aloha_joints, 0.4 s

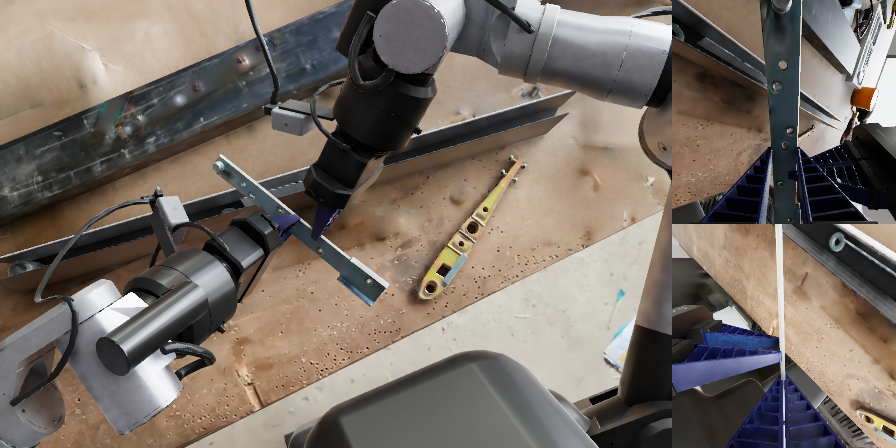R joints 82 -159 -97 -88 -146 72 -82, 313 -27 178, -34 62 -71, 34 -62 -70, 4. L joints -60 69 -42 -137 73 57 -22, 333 3 176, 34 -62 -70, 33 -62 71, 26. Camera 189 -1 891, 17 -7 -98, -38 -92 0
[-1.041, 1.196, -0.726, -2.397, 1.280, 0.991, -0.379, 0.25, 1.436, -2.769, -1.694, -1.539, -2.551, 1.261, -1.437, 0.04]

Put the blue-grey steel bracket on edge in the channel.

[-1.041, 1.201, -0.721, -2.399, 1.287, 0.990, -0.377, 0.42, 1.438, -2.767, -1.691, -1.545, -2.554, 1.257, -1.438, 0.00]
